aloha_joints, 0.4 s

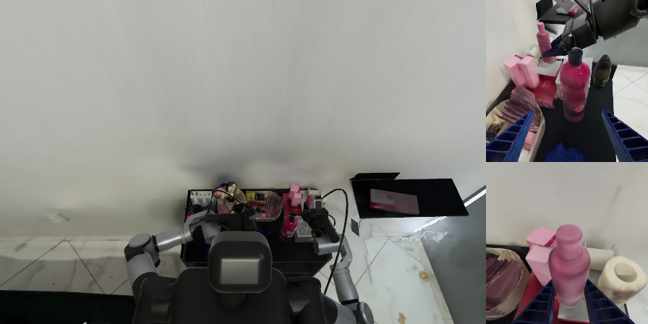R joints 2 -43 -2 -108 -40 31 -87, 484 -360 166, 90 12 -42, 13 -99 -1, 34. L joints -50 37 -57 -106 60 28 99, 365 -150 221, 23 -89 -38, -97 -25 -1, 88. Camera -113 -26 1412, 56 -1 -83, 0 -100 1
[-0.871, 0.654, -0.991, -1.857, 1.041, 0.481, 1.719, 0.86, 0.031, -0.747, -0.039, -1.882, -0.704, 0.538, -1.517, 0.33]

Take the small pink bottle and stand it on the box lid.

[-0.893, 0.570, -1.080, -1.714, 1.114, 0.382, 1.839, 0.85, 0.012, -0.725, 0.016, -1.781, -0.702, 0.447, -1.555, 0.27]
